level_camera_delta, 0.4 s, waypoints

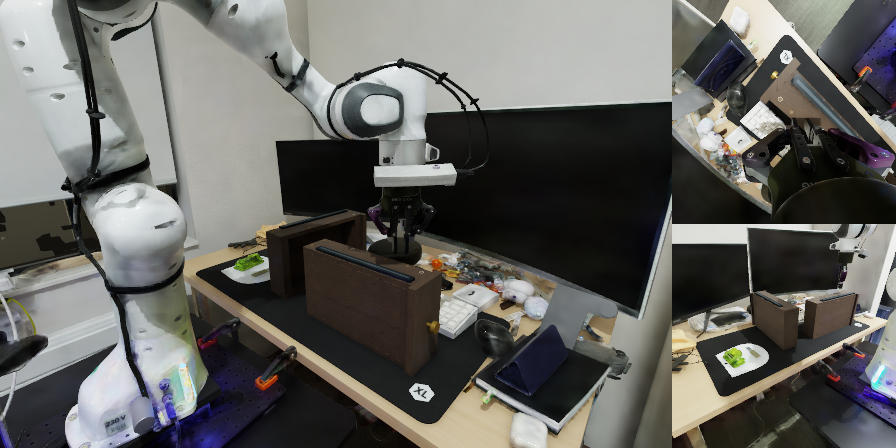R 127 254 653, 0 100 -1, -100 0 4, 19. Camera 488, -1 29 96, 100 3 0

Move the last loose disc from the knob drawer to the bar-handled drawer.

R513515492501498500501
